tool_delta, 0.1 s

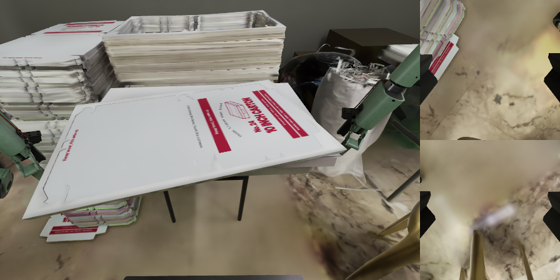R 382 412 446, -18 98 12, 47 -2 88, 75. L -462 417 359, 10 99 5, 64 -2 -77, 75. Base. Head 0 42. Camera 369, -1 66 75, 100 2 0

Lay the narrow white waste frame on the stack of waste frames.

R513501485503498486500 L505508484499502511500 B500500501 E500499
